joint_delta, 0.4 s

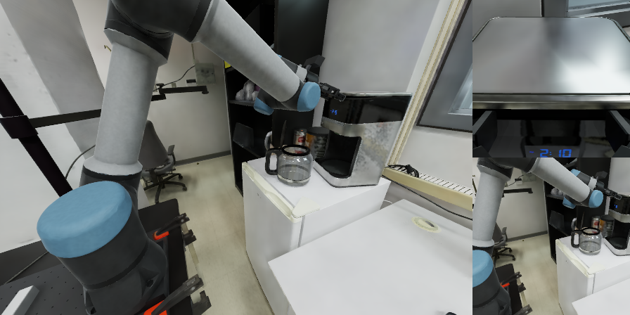R joints -173 -63 94 -181 -117 14, 761 120 357, 83 -35 -44, -39 -92 0, 85. Camera 162 -291 416, 35 84 -42, 91 -41 -7

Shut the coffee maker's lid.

R502497509492498502499
